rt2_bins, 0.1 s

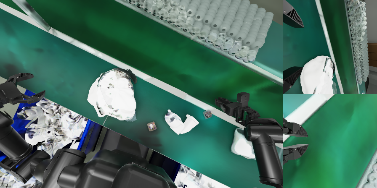R 530 -441 66, 41 28 -87, 57 -82 0, 19. L 263 533 215, 70 -43 -57, -52 -86 2, 94. Camera 277 92 880, 15 -5 -99, 33 -94 9

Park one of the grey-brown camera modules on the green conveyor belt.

0 128 128 128 128 128 128 203 128 128 128 128 128 128 0
